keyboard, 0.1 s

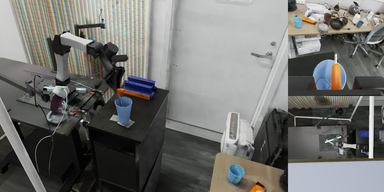R -131 688 1011, 50 54 -68, -64 -29 -71, 17. Camera 872, 1 58 81, 100 -2 0

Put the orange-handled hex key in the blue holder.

> a5 r22 w5 x17
